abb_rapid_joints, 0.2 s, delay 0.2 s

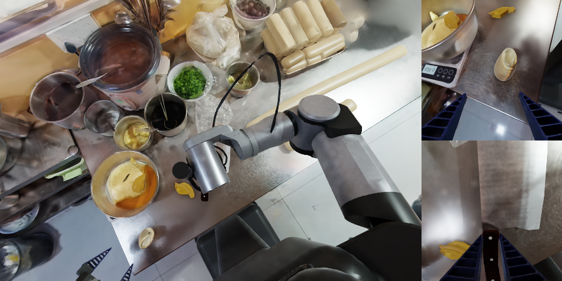R joints -65 -37 65 -112 -63 93 33, 283 -60 59, 5 -4 -100, -63 -78 0, 27. L joints 58 117 -13 -118 48 -36 105, 189 316 80, 38 -62 -68, -91 -38 -16, 84. Camera 230 -40 772, 20 -12 -97, -51 -86 0
T_ROB_R: MoveAbsJ [-65.2,-37.0,64.6,-111.7,-63.1,93.2,33.3], vmax, fine, tool0;
T_ROB_R: g_MoveTo 27.3;
T_ROB_L: MoveAbsJ [57.6,116.9,-12.9,-118.2,47.6,-36.2,104.5], vmax, fine, tool0;
T_ROB_L: g_MoveTo 84.2;

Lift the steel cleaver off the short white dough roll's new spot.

T_ROB_R: MoveAbsJ [-65.4,-34.7,60.0,-101.0,-63.5,94.5,57.7], vmax, fine, tool0;
T_ROB_R: g_MoveTo 0.0;
T_ROB_L: g_MoveTo 84.8;
